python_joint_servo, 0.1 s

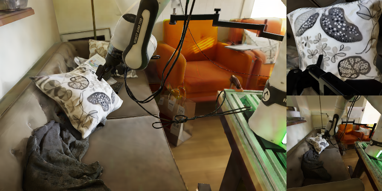R joints -27 49 -8 -111 -20 193 20, 615 -371 344, 45 -29 -84, 50 87 -3, 88. Camera 331 483 736, 10 -86 -49, -99 -11 0
arm.servo_j([-0.471, 0.849, -0.139, -1.937, -0.355, 3.374, 0.356])
arm.gripper.move(0.088)

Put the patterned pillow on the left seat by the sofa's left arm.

arm.servo_j([-0.514, 0.953, -0.114, -1.809, -0.340, 3.388, 0.365])
